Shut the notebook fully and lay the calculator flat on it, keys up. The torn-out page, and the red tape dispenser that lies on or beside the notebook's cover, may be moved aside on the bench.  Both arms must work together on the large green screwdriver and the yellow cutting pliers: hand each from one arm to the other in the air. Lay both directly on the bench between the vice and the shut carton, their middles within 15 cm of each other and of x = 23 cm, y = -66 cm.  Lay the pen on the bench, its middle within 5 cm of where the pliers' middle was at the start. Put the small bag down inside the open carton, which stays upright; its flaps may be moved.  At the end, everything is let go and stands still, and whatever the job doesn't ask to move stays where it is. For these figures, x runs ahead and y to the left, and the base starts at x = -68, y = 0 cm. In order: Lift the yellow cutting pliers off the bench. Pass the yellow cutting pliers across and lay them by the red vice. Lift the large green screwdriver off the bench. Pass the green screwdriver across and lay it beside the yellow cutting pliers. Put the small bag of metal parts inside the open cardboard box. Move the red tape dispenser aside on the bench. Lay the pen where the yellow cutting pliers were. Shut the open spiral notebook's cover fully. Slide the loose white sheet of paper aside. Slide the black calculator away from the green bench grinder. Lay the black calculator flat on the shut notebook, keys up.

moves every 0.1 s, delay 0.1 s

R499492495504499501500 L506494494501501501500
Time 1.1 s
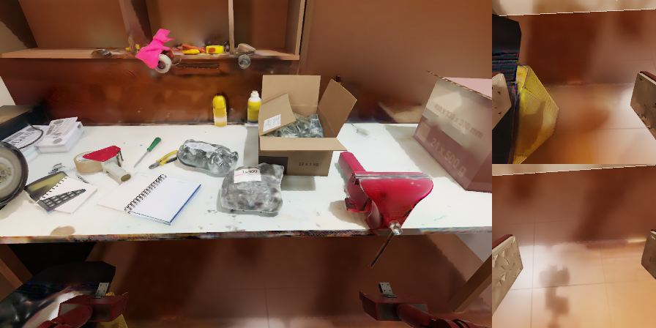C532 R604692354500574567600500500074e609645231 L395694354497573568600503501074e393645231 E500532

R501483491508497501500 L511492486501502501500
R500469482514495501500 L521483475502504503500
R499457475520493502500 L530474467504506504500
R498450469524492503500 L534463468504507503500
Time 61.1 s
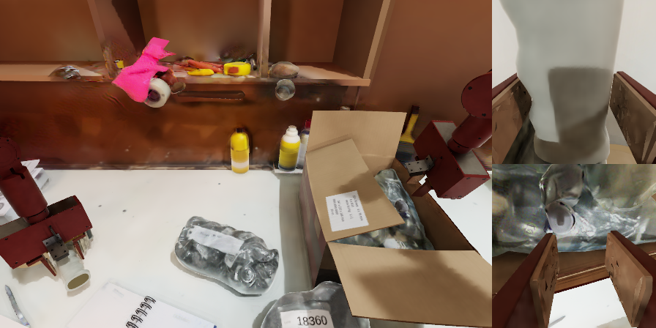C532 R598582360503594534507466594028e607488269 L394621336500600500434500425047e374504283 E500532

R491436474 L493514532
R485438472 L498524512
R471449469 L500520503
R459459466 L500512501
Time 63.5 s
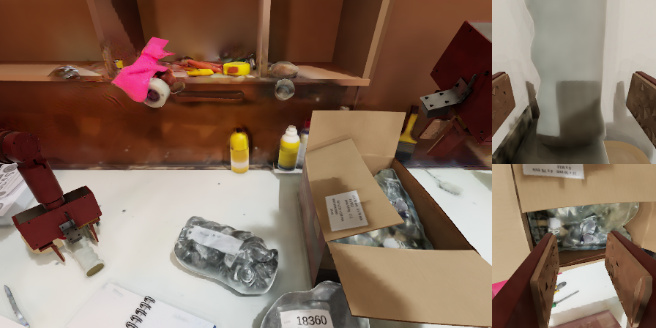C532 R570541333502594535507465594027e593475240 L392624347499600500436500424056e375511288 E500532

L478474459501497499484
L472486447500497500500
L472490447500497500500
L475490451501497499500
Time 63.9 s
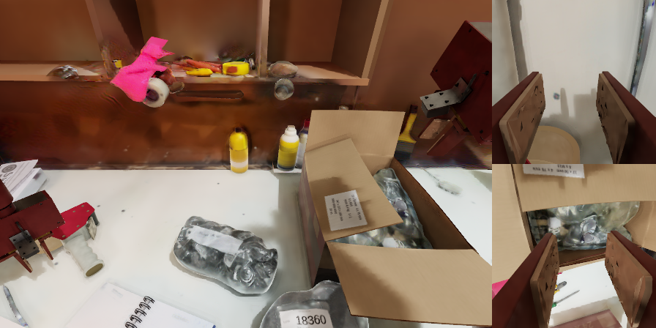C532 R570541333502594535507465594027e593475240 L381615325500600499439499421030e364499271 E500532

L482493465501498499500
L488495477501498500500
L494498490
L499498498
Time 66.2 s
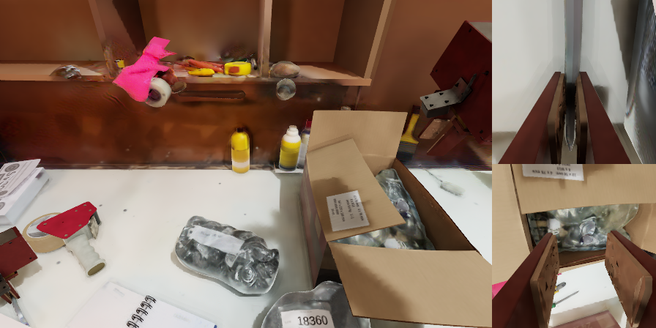C532 R570541333502594535507465594027e593475240 L369632320500600500440500420004e354507273 E500532

hold
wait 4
L502489502
L503479504
L513465511501501500497
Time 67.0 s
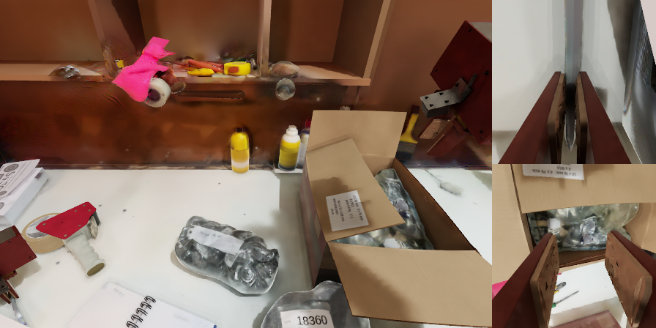C532 R570541333502594535507465594027e593475240 L370628320500600499440500420004e356505271 E500532

L523456515501503500497
L537454520500507500497
L547455523500510500497
L554463526500511500497
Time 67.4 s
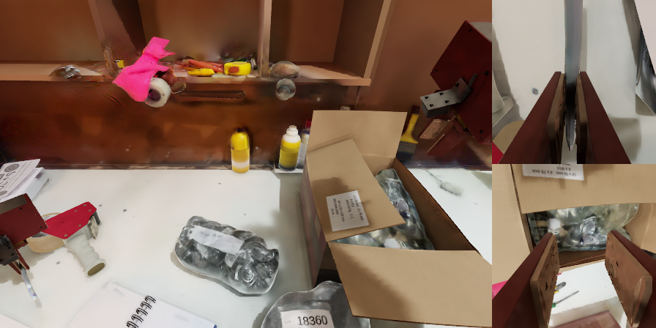C532 R570541333502594535507465594027e593475240 L384609329501600500433500426004e365499272 E500532

L557470527500511500497
L560491527500512500497
L562508528500512500497
L559527526500512501497
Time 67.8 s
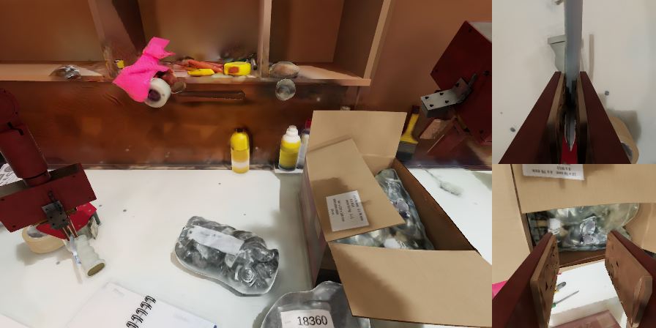C532 R570541333502594535507465594027e593475240 L408603341500600501421501439004e382501281 E500532

L555538525500511501497
L548544521499509500497
L543545518499508500497
L525541510500505500497
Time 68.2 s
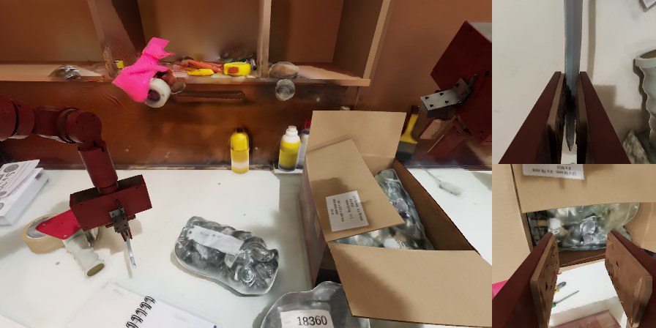C533 R572541330502594535507465593027e594475237 L429617348500600500414500449004e398510291 E500532

L509538502
L501526500
L500516500
L500507500
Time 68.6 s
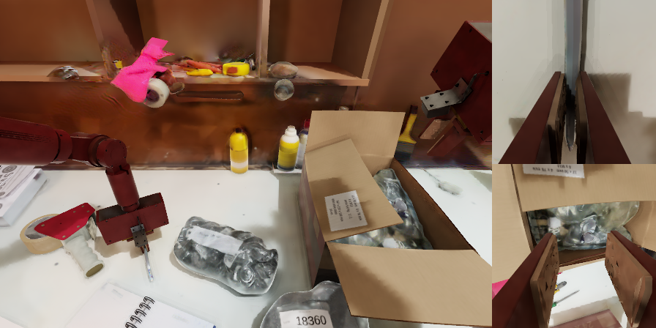C533 R572541330502594535507465593027e594475237 L434630350500600501412500452004e403519296 E500532

L500502499
hold
hold
L499500500500500500518
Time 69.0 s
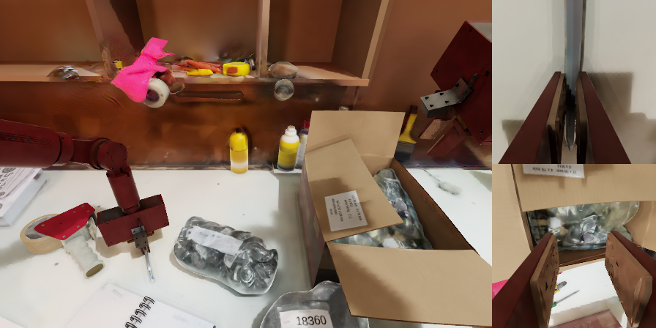C533 R572541330502594535507465593027e594475237 L434631350500600501412500452004e403520297 E500532

L500500500500500500518
L500500500500500500507
hold
hold
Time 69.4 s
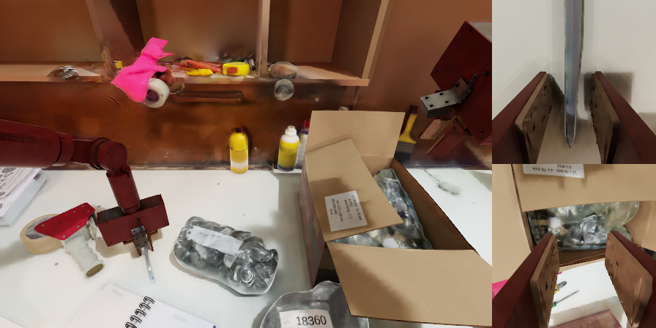C533 R572541330502594535507465593027e594475237 L433631350500600501412500452022e403519296 E500532

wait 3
L500489500
L500477500
L499464489
L499455478
L499464477
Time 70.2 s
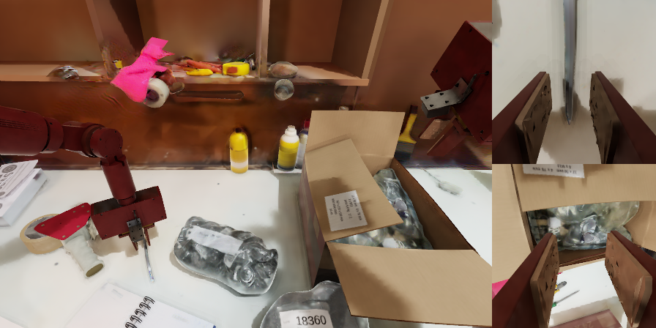C532 R570541333502594535507465594027e593475240 L431618347500600500412500452022e400513294 E500532

L499477480
L499490489
L500496498
hold
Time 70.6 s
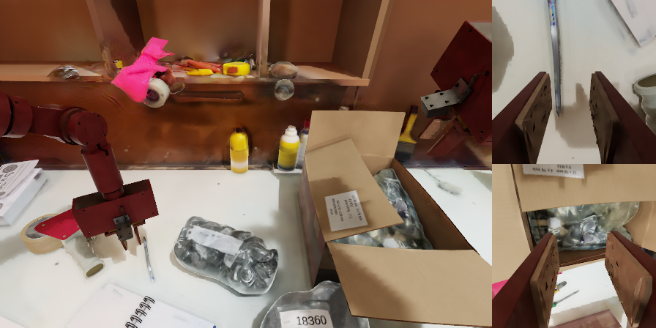C532 R570541333502594535507465594027e593475240 L431612342500600501412500453022e398505288 E500532

hold
B497497500
B493495500
B489492500
B486490500
B484489501
B484489501
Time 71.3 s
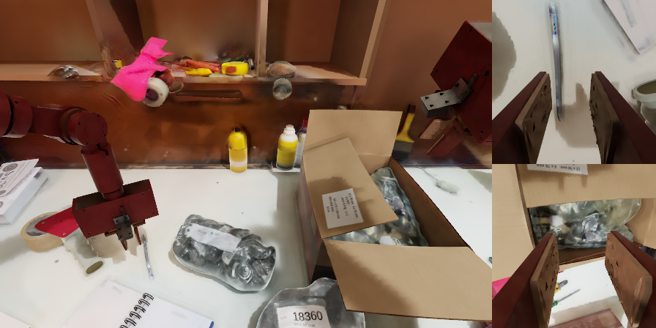C533 R573544330502594535508465593027e594478237 L434615340500600501412500453022e400508287 E500532

B484489500
B484489500
B484489501
B484489501
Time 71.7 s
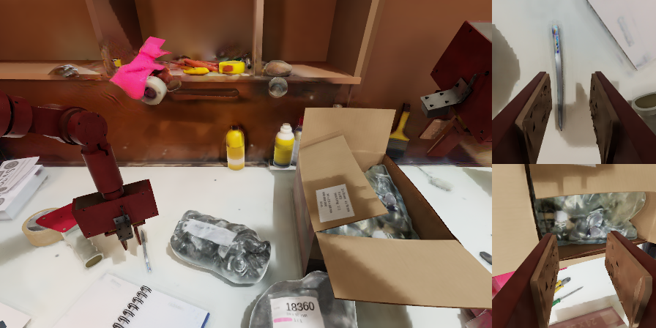C532 R575540332502594535507465594027e597474240 L436611341500600501412500452022e402504288 E500532

B484488500
B484488500
B485488501
B485489501
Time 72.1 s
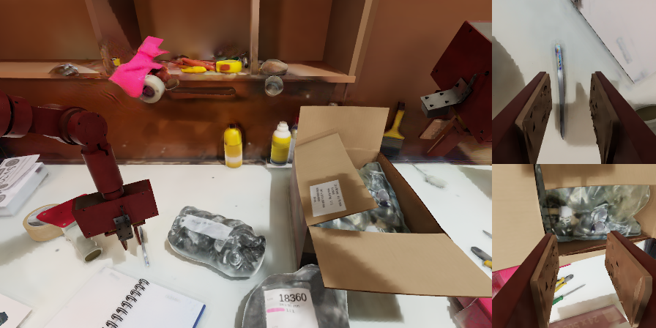C533 R576544331502594535508465593027e597478238 L437616341500600501412500453022e403508288 E500532

B485489500
B484489500
B484489500
B484489500
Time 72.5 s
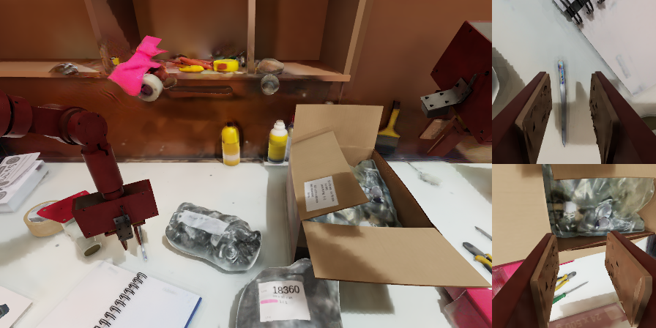C532 R573541332502594535508465593027e595475239 L434613341500600501412500453022e400505288 E500532

B484489501
B484489501
B484489500
B484489500
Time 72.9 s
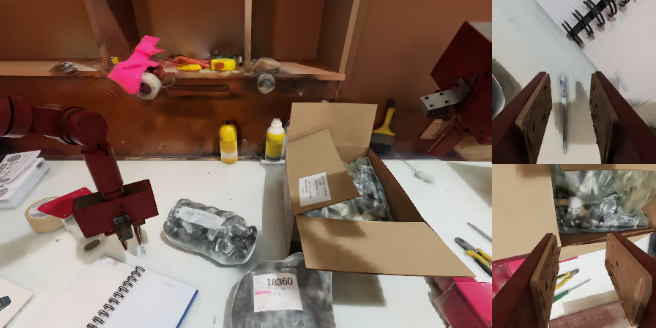C533 R573539332502594535508465593027e595473239 L434611341500600501412500453022e400503288 E500532

B485489501
B485489501
B489491500
B492494500
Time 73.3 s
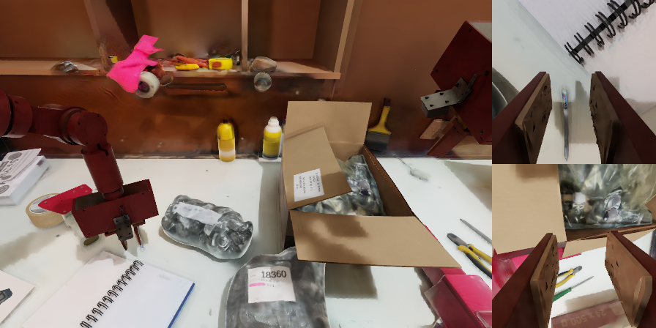C532 R575540332502594535508465593027e596474239 L436611342500600501412500453022e402503289 E500532

B496497500
hold
hold
hold
L496500499499492500528
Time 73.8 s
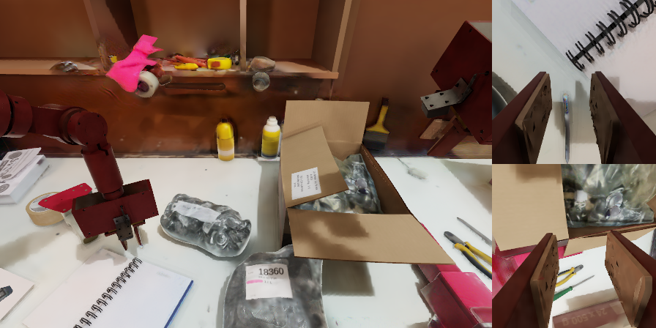C532 R574540332502594535508465593027e596474239 L436611342500600501412500453022e401503289 E500532

L492500498498484500528
L487500497497473500507
L483501496496465500500
L479500495495459499500
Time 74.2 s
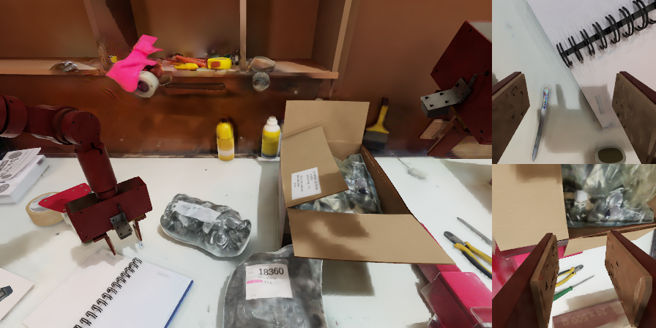C532 R574540332502594535508465593027e596474239 L431611342500600497431498428050e401503289 E500532

L477500495494455499500
L476500495494454499500
L477501494495453500500
L476501494495453500500
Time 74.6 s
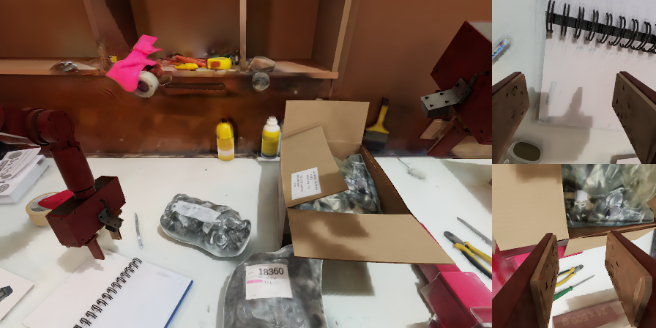C532 R574540332502594535508465593027e596474239 L421612339505599491492491401050e400501288 E500532

L476500495495454499500
L476500496495453499500
L477500496494453500500e501494496
L479500496495458500500e502495497
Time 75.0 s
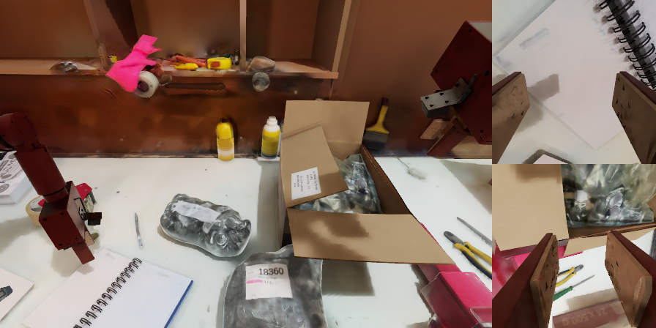C532 R574540332502594535508465593027e596474239 L410612337514598490566483427050e398498286 E500532

L481500496496462500500
L486500497497471499500
L490500498498479499500
L494500499499489500500
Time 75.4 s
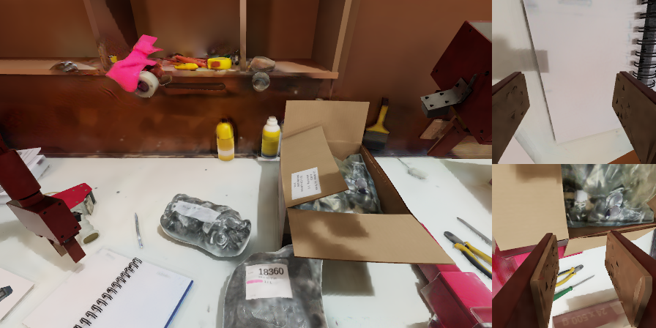C532 R574540332502594535508465593027e596474239 L404612335519598492590479461050e398497285 E500532

hold
hold
hold
L501508500
L501515500
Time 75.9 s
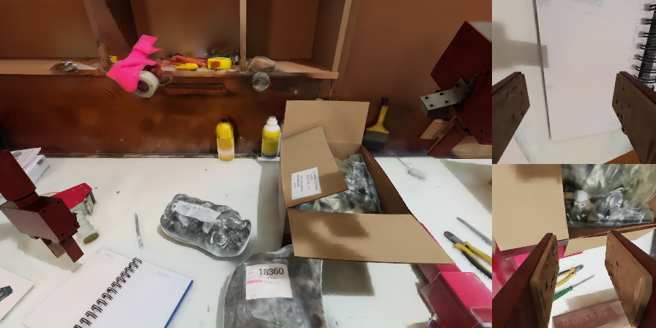C532 R574540332502594535508465593027e596474239 L403613335519598493592480466050e398498285 E500532

L501526499
L501534499
L501530499
L501522499
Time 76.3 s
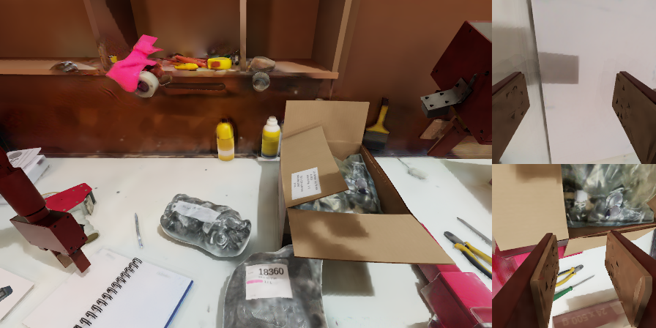C532 R574540332502594535508465593027e596474239 L404623335519598493592480466050e397502289 E500532

L501514499
L501510499
L503505498
L505501498
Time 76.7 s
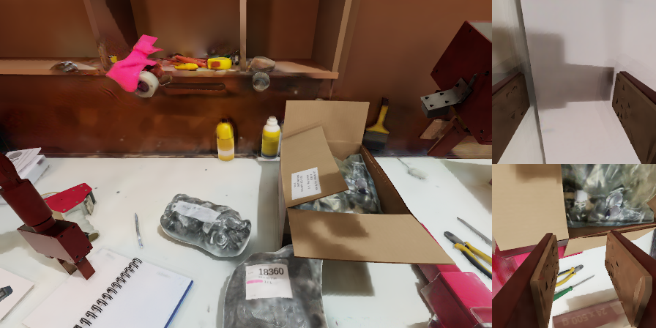C532 R574540332502594535508465593027e596474239 L404629335519598493592480466050e396505291 E500532

L506500498
L506500498
L505497498
L504494498
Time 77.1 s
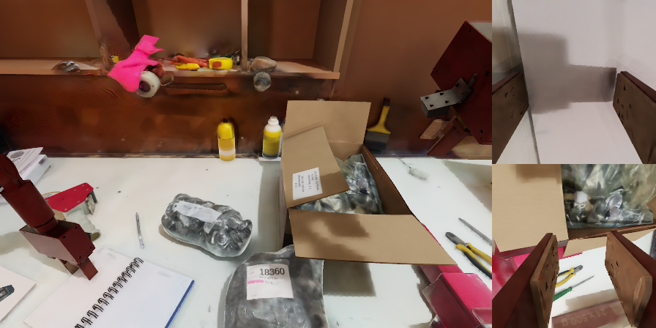C533 R571541327502594535508465593027e592475234 L402630330519598493592480466051e393505286 E500532

L503493498
L503492499
L503491499
L503491499
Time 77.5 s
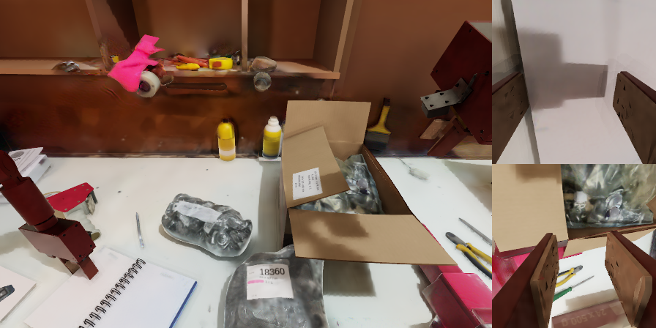C533 R571541327502594535508465593027e592475234 L404627329520598493592479466051e394504285 E500532

L497495501500501499500
L491500503499501498500
L494501503498500495500
L498502501497500491500
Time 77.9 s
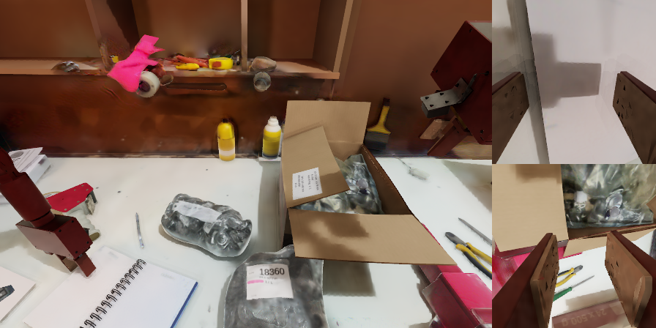C533 R571541327502594535508465593027e592475234 L402625329522597492591477466051e391504285 E500532

L498502500494500484500
L497503500491500478500
L498503500491499476500
L499502499491499476500
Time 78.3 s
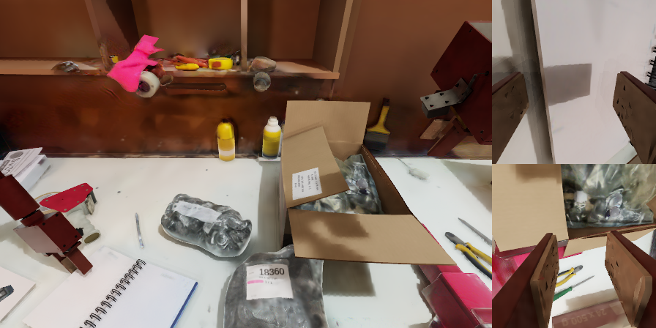C533 R571541327502594535508465593027e592475234 L402626330545588483582452469051e377515289 E500532

L499501499493500482500
L499502499495500488500
L506501497497500493500
L512501495498500496500
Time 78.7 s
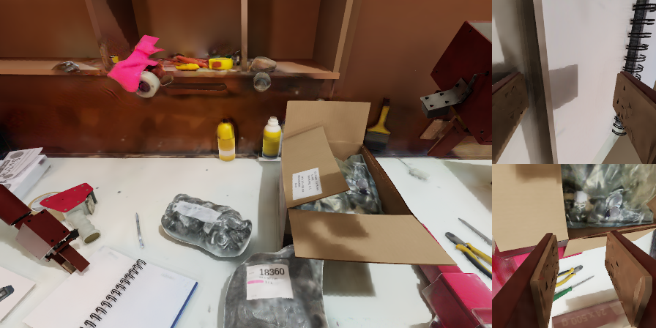C533 R571541327502594535508465593027e592475234 L402626330564573476568431474051e367528292 E500532

L510490496499500497500
L506481498498500496500
L510472497499500498500
L514467495501500501500
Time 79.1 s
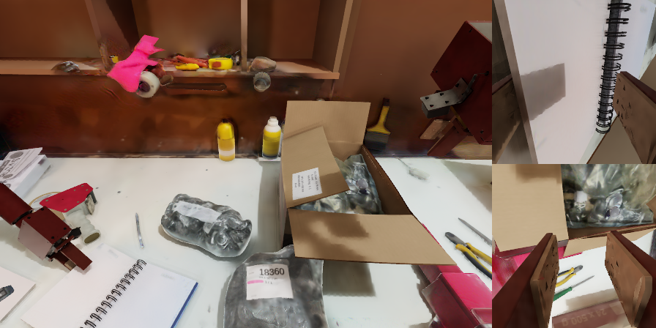C533 R571541327502594535508465593027e592475234 L406619328568568474564427477051e369523289 E500532

L522465492505500511500
L529467490508500520500
L534474489511501527500
L536484488512501531500
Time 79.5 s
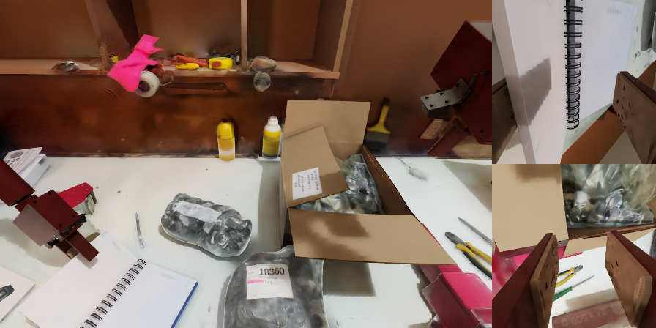C532 R574540332502594535508465593027e596474239 L420607329553582480577443472051e384504286 E500532

L541491485512501531500
L546495483511501529500
L548504482507501519500
L549512482504501510500
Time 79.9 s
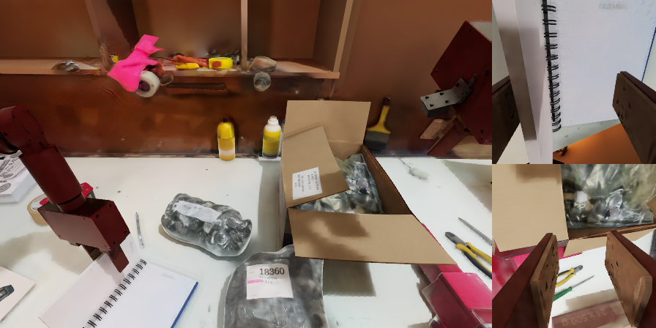C532 R575540332502594535508465593027e596474239 L438603322515599494593484466051e420488271 E500532

L543521484502500504500
L538528486
L528531489
L521532491500501502500
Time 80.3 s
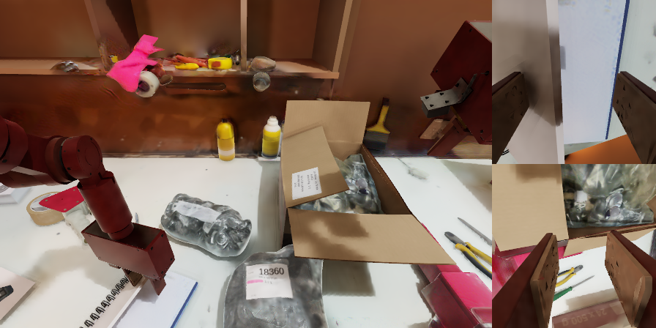C532 R574540332502594535508465593027e596474239 L455612316509600497593490466051e437491267 E500532

L513528494
L509523496500500502500
L506517498501500502500
L504513497501500502500
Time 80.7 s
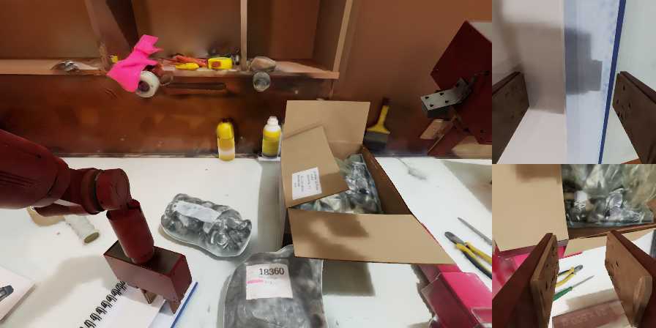C532 R574540332502594535508465593027e596474239 L461624314506600498593494465051e443496269 E500532

L502506499
hold
hold
hold
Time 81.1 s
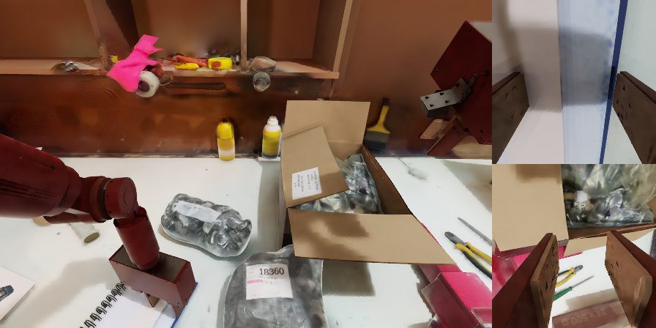C532 R574540332502594535508465593027e596474239 L462625314505600499594495465051e445497269 E500532

L500491500
L500481500
L483474497499504501460
L467470495498507502460
L450481492496510504474
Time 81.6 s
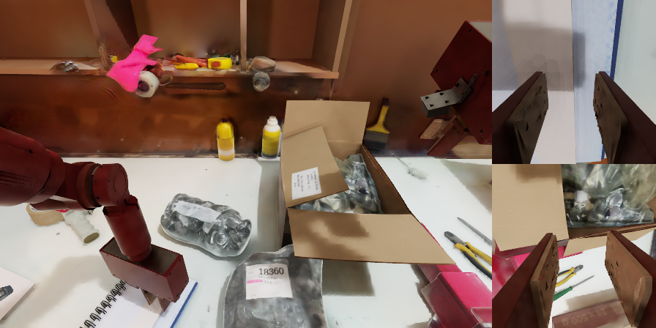C532 R574540332502594535508465593027e596474239 L457618313504600497592496462020e442494266 E500532

L438494489495512504486
L434499488495513504500e457489512
L434500488495513504500e455490511
L434500488495513504500
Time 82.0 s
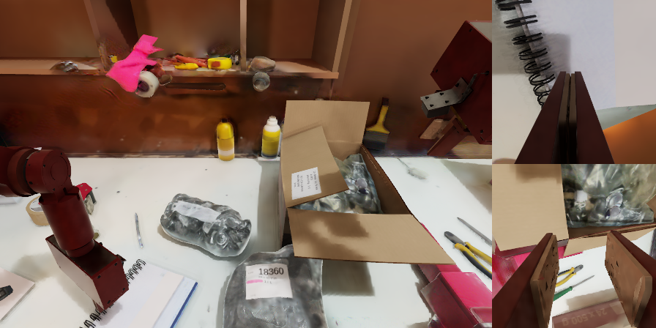C532 R574540332502594535508465593027e596474239 L431614308496599490584498446000e428488268 E500532

L434500488495513504500
L434499488495513504500
L434499488495513504500
L434499488495513504500
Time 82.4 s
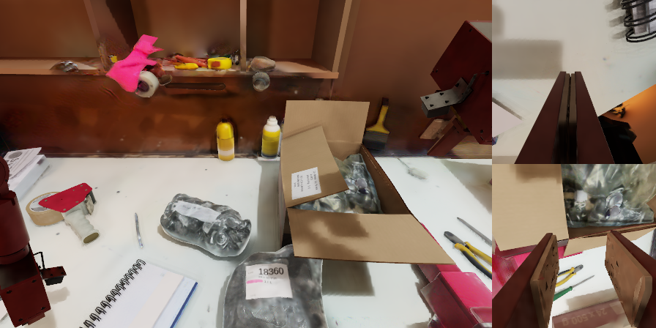C532 R574540332502594535508465593027e596474239 L399614302486598483569498428000e412486271 E500532

L434500488495513504500
L440500489496511504500
L446500490496510504500
L459499493497508503500e474501499
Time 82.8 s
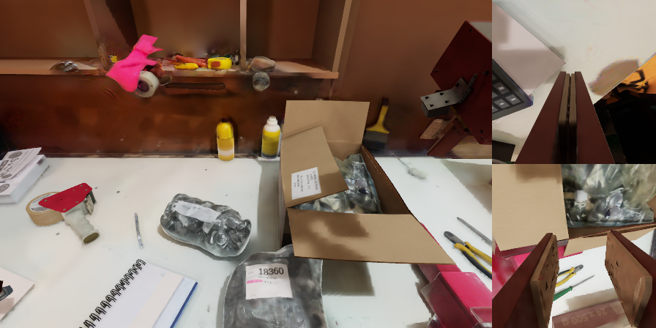C532 R574540332502594535508465593027e596474239 L376614298478596480557496418000e401486272 E500532

L470499495498506502500e478501498
L485500497499503501500
L496500499
hold
